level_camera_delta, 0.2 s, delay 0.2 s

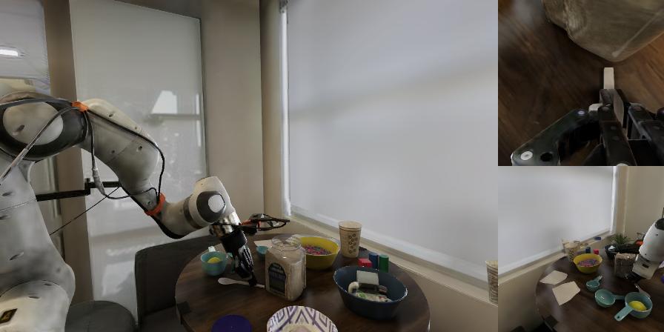R 3 403 720, 41 91 -9, -18 -1 -98, 11. Camera 425, 0 7 100, 100 2 0

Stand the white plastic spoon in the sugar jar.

R478416499501499500489
